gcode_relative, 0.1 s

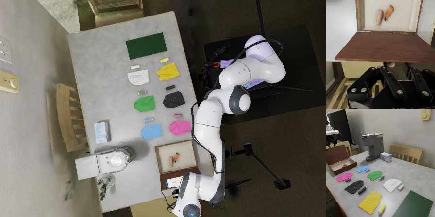R 534 556 205, -2 -1 -100, -100 3 2, 41. Camera 574 223 1414, -2 -10 -99, -97 23 0

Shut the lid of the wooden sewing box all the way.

G91 G1 X0.6 Y0.1 Z0.4 A0.0 B0.0 C0.0 S28.1
